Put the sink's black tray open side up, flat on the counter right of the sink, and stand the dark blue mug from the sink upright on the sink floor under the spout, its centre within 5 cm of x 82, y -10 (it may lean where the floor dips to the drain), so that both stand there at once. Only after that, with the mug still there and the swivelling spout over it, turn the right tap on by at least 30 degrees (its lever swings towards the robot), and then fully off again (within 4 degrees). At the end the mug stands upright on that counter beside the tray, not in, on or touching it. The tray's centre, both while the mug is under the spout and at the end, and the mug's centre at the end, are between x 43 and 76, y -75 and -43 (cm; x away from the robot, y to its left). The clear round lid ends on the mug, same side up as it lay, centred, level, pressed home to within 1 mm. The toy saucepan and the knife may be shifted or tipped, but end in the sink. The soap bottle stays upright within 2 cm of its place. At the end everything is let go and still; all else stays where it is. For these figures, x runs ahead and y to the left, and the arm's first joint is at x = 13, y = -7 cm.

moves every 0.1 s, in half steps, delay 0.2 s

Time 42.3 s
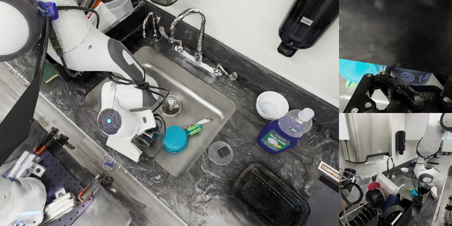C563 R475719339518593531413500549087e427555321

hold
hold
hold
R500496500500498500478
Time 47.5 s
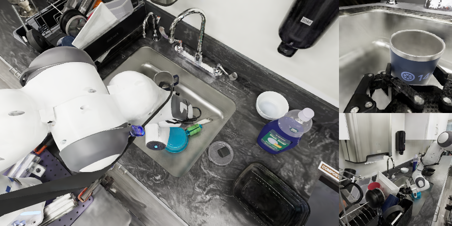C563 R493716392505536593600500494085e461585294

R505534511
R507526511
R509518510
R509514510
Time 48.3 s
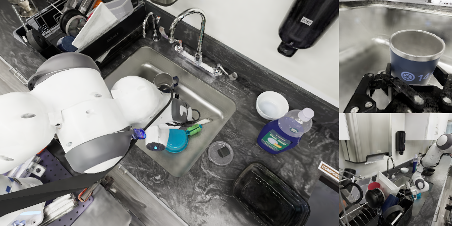C563 R493720393506535593600500494087e462589295

R498510499
R500510498
R500510498
R500510498
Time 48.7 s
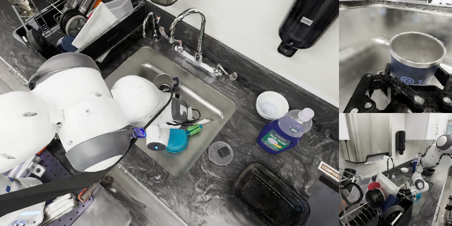C563 R493720393505535594600499495088e461589295

R498510499
R498510499
R497512488
R497512480
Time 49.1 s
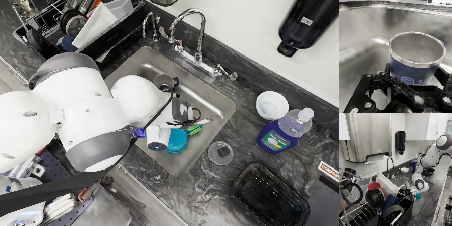C563 R493720393505535594600500495088e461589295

R497496470494500501500
R496480460490500502500
R493450448482500502500
R491420438476500502500
R487392431472500503500
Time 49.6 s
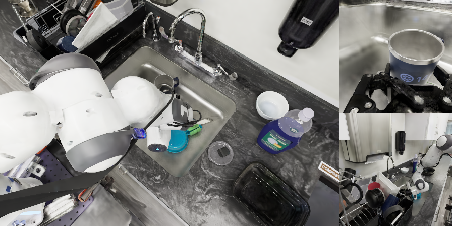C563 R494721391505536593600500495088e461586295

R484376426468500504500
R480398437476500502500
R475426449482500502500
R468458461488498503500
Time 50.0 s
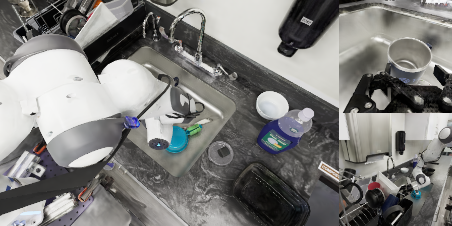C563 R496709385505547588600499494088e459575294

R465480467493498504500
R468490473495498503500
R473490476494500501500
R482488478
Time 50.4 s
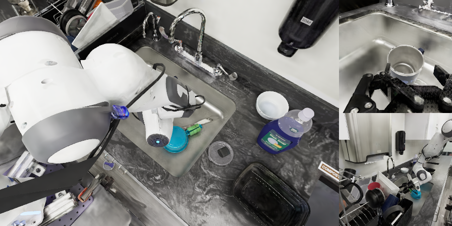C563 R495705383505549587600500495088e456567293

R488484484
R494486491
R495492497
hold
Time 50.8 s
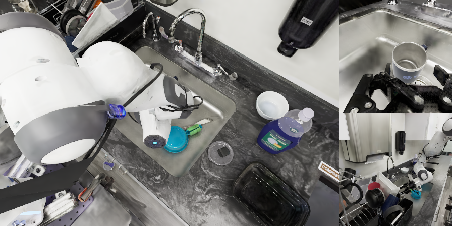C563 R493704380504551586600500495088e456565292

R500504502
R503506503
R505506503
R505506503
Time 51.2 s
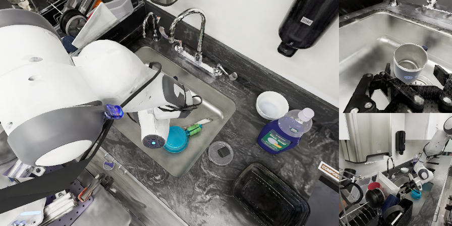C563 R492703380504551586600501495088e455563292

R505506503
R505506503
R505506503
R505506503
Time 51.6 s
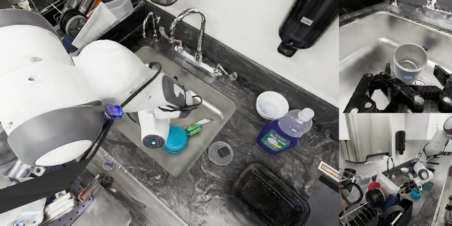C563 R492703380504551586600500495088e455563292

R530460480479490483484
R555414455458478463484
R580368441440470449471
R592332440432464441482
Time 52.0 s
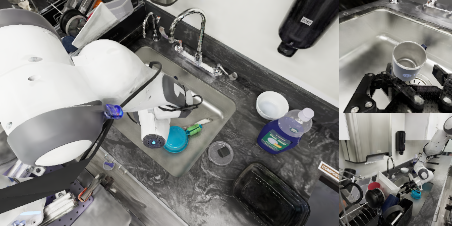C563 R495703377505557582600494498075e453560292

R601330452435468446476
R605348459438472451484
R614384469447476462490
R626414475455480468500
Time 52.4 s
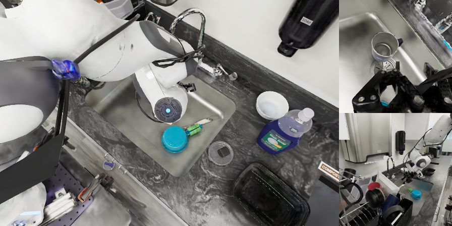C563 R514680370514578561591466522047e443547294

R645436486460484471494
R664444496462486472500
R668456512465488476494
R665470525468488479500
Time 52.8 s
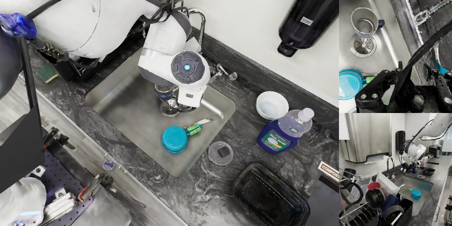C563 R535666366524586544581457540040e437544300

R632506541476490485500
R604538552482494492500
R563544544489496499500
R537536532492498502500
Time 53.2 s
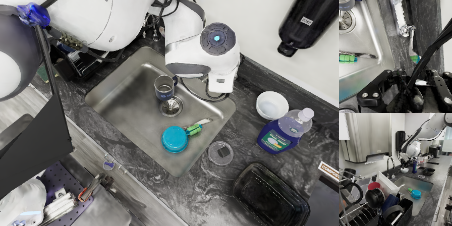C563 R555662369532588536574453549038e440552306

R519518520493500504500
R509500512495500503500
R504492509495500503500
R500492506495500503500
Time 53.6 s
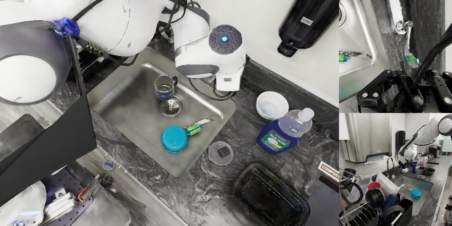C563 R560668372532588535573453550038e443560309

R497496505495500503500
R497500503
R498504500
R500506498
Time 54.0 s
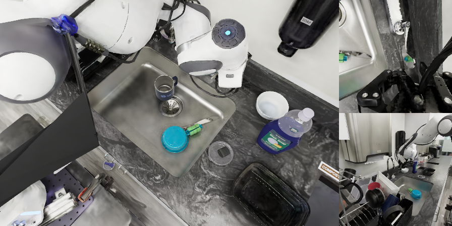C563 R560666373531589533573455551038e443560310

R500504498
hold
hold
hold
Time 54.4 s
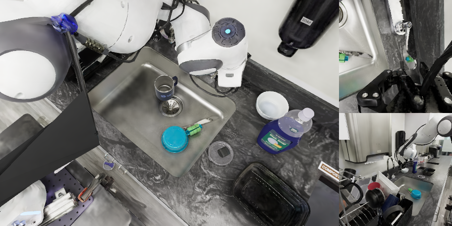C563 R560667373531589532574456551038e443561311

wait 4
R507518504
R515536511
R522554515
R528568520
R527552516
R523532511
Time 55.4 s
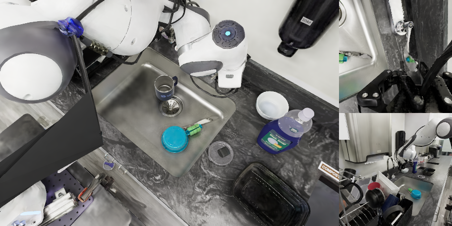C563 R561672374531590532573456552038e444564312

R502512500513514509500
R481500490521528519500
R462496487528538528500
R443494485529544534500
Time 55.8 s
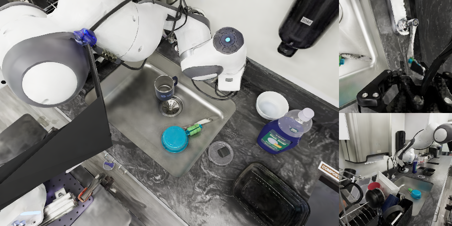C563 R562677375530590532577457547038e446569313

R427494487529546540500
R417492488527546543500
R410492494528546545500
R406494497526546545500
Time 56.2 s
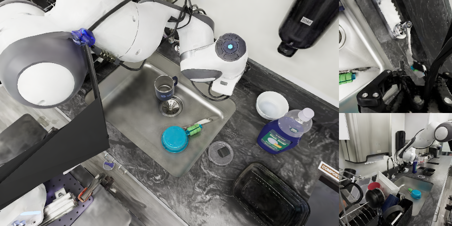C563 R558677374524590537591466523038e445566312

R421494499519534534500
R440494499514520523500
R454494499510510514500
R463494499508504508500
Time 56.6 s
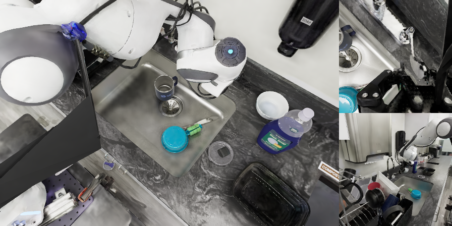C563 R551677374517590540598479503038e444563311

R467496498506502507500
R467496500506502507500
R471496499505502505500
R479496499
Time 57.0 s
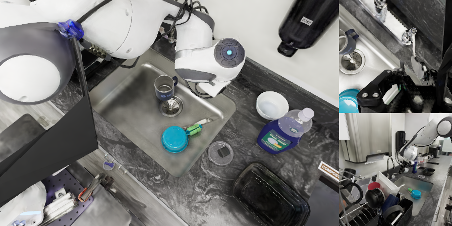C563 R548677374516590541598482501038e443561310

R489496497
R499496496
R507498496
R509498496
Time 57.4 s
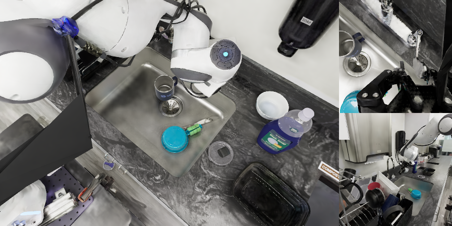C563 R545676374514589543599485500038e442559309

R510500498
R508502500
R509502502
R507502502
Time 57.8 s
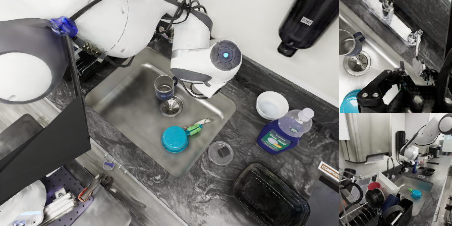C563 R545676373514589543599484501038e442558309

R507502502
R507502502
R507502502
R505502503
R505502503
R505504503
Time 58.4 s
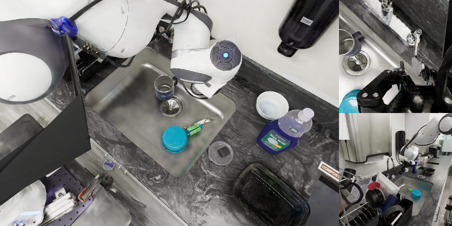C563 R545676373515589543599483500038e442558309

R523504500495484487500
R543504498489470474500
R557504498483460465500
R565508498478454462500
R571510503474452461500
R574512508469450460500
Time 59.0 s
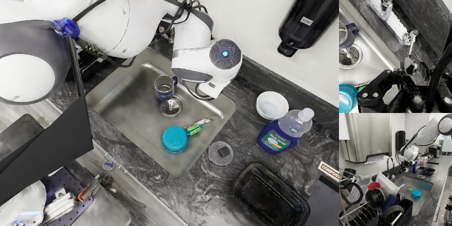C563 R551675373521589541594469517038e443560310

R569510512473456466500
R563510513474462469500
R553510514477468475500
R547510513478474479500
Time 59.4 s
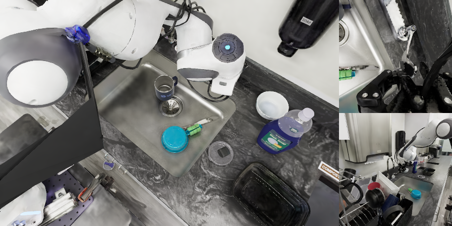C563 R558675374527589537581458541038e445565311

R541508515479476481500
R539508515479478481500
R530508511482482486500
R522508507487488489500
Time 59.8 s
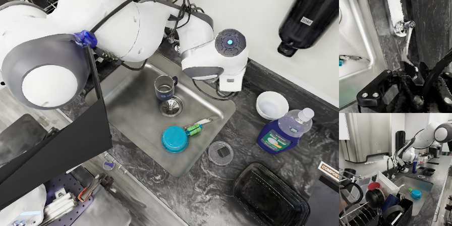C563 R563675376530589535573455552038e446569312

R517506502490494492500
R513506501490496494500
R513504501492496494500
R513504501493496496500
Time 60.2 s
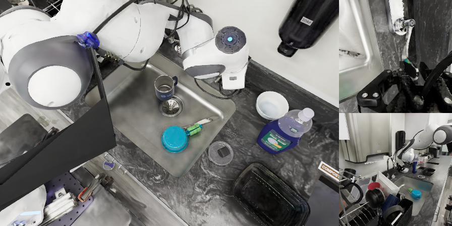C563 R564676377532589533569454557038e446571313

R513504501493498496500
R513504501
R513502501
R513502501
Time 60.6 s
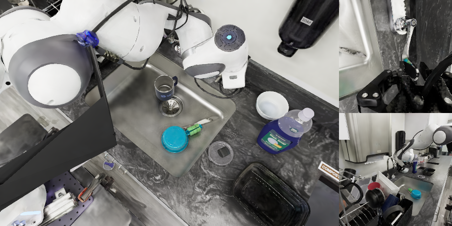C563 R564676377532589532567455559038e446572314

R511502501
R509500502
R507498502
R507496502
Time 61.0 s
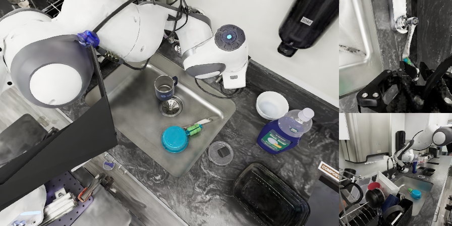C563 R565677377533589530566455560038e446573314

R505496503
R505494503
R505494503
R505494503
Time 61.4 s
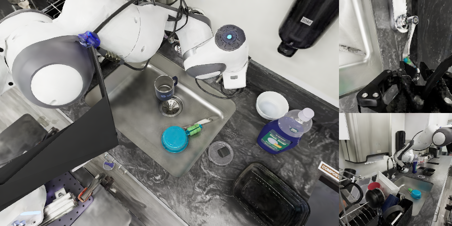C563 R565677377533590530566456560038e446573314

R505494503
R505494503
R505494503
R493488496507508504500
R482480486513516509500
R474462480513516509500
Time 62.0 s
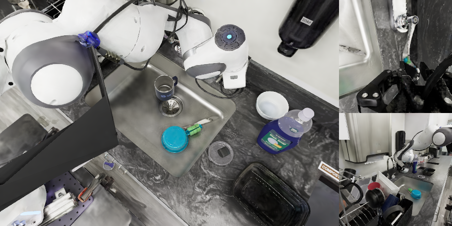C563 R565677377533590530567456559038e446573314

R469442475510512508500
R461424468508506506500
R452412467508504506500
R421428466496482501500
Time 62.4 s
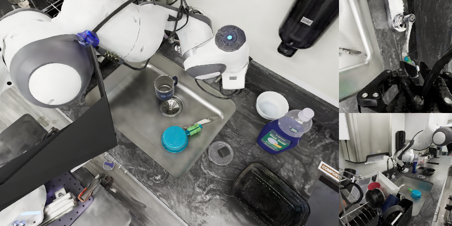C563 R566675375534589530571455554038e445570314

R388452464484460496500
R358482461475442490500
R340502453468434487500
R332514453464432488500
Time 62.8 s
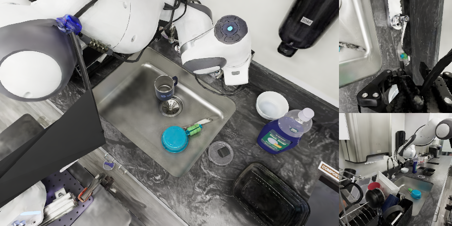C563 R562665373535589531561454564038e441561312

R328516456464430488500
R328522465466432488500
R330526470468434489500
R332540478468436489500
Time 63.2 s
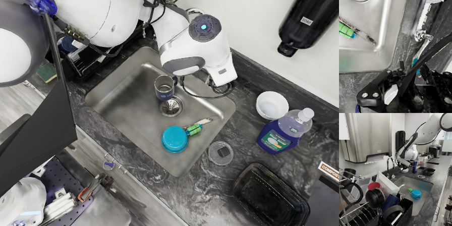C563 R546669371535590526533462587038e435553312

R334550486468438489500
R337562498471442491500
R338574505471444491500e460480514
R344582512473448492500
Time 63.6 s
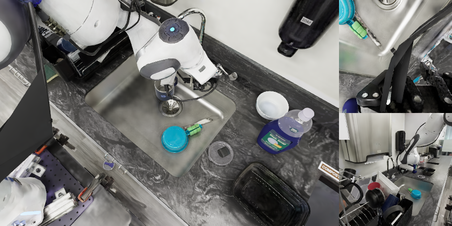C563 R529676373536591522504475597038e429550315

R354590516475450492500
R360596518475454492500
R365598519475454490500
R402568504480466493500
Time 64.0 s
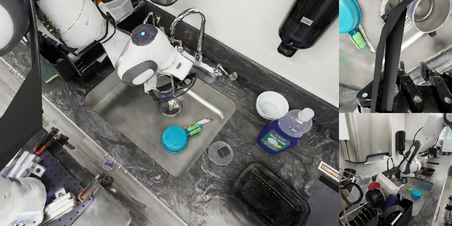C563 R513687379536591521482485597038e425552320

R438538484486478495500
R470512470489486499500
R486496462492492500500
R488492462492492502500
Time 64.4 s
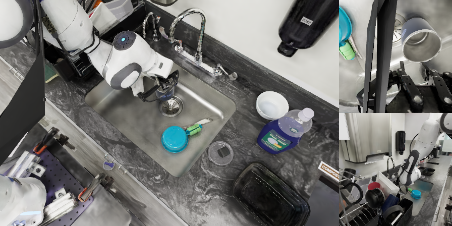C563 R500698385538591520468493594038e420558328

R482492467495492503500
R474494471495494503500
R473496476497496505500
R476496479
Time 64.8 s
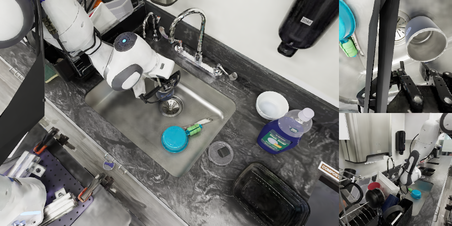C563 R501698383538590519466495594038e420558327

R481498488
R488498495
hold
hold
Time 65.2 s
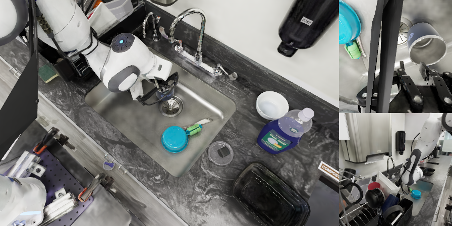C563 R498697380536591518464495593038e419555326

R505504503
R505504503
R505504503
R503504505
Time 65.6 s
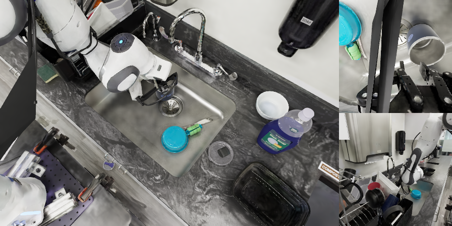C563 R498697380536592519465495593038e420555326

R503504503
R503504503
R505504503
R505504503
R503528505
R501550506
R504564507
R506572507
R508570508
R511566512
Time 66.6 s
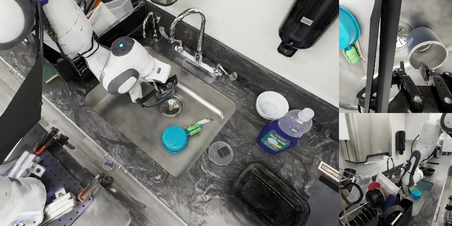C563 R497703380536592518464495593038e422559327

R511546512
R511528512
R509514510501504498461
R506504509501504498461
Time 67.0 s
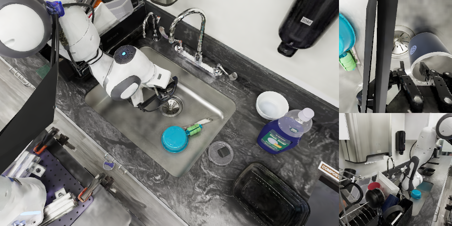C563 R497711380536592518464496593038e424565329

R505502505502504500465
R502502500502504500475
R497474488500502500485
R493448479500502500494
